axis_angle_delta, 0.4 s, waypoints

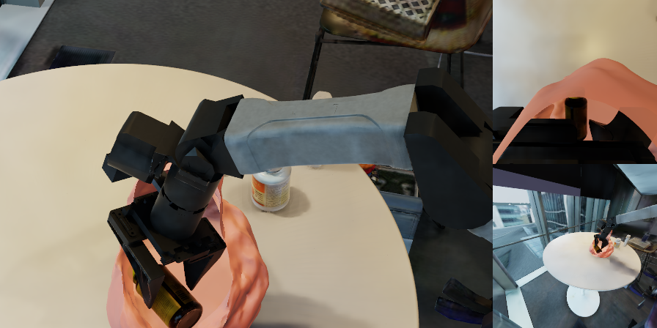R 513 104 49, 31 19 -93, -45 -84 -32, 62. Camera 240 508 818, 26 -62 -74, -92 -39 0

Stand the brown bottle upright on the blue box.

position: 0.1 0.3 -1.8; rotation: 0.69 -0.24 0.69 2.2; gripper: 6.6
